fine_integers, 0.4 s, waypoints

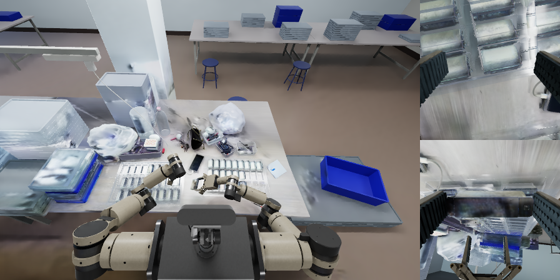R 418 70 119, 23 69 -69, -97 20 -12, 72. L 458 239 131, 13 18 -98, 98 -16 10, 75. Camera -104 0 1184, 65 -1 -76, 0 -100 2
41842,6951,11893,-15612,18197,5285,7168,45811,23919,13086,-23345,-20020,-3326,7526

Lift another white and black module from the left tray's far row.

42975,-5211,11184,-16059,18050,5728,6076,51913,34496,12893,-22055,-20713,-2766,7559
